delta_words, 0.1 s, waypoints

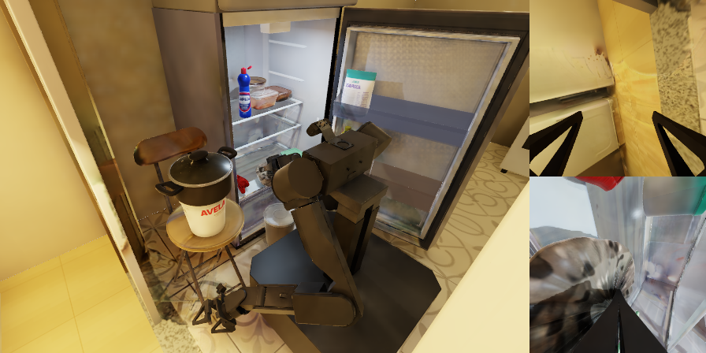R 23 785 1234, -43 60 67, -31 -80 52, 0. L -201 926 462, -82 50 -27, 48 86 16, 99. Camera 1224, 0 56 83, 100 0 0

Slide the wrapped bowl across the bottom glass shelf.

R right 6 down 11 near 5 tipnear 2 ccw 1 tipright 3 L right 0 tipaway 0
